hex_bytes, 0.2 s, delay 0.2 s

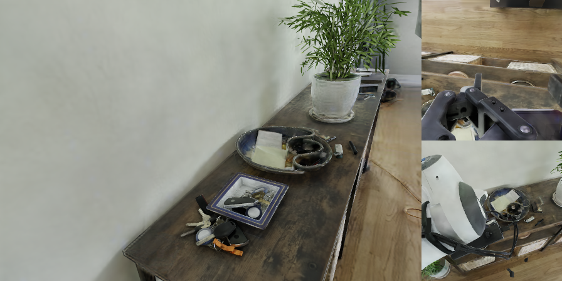R 309 155 342, 24 96 13, -51 24 -82, 78. Camera 427, -4 45 89, 100 8 0

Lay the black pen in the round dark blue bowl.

76E7258B77C87FD8E8315
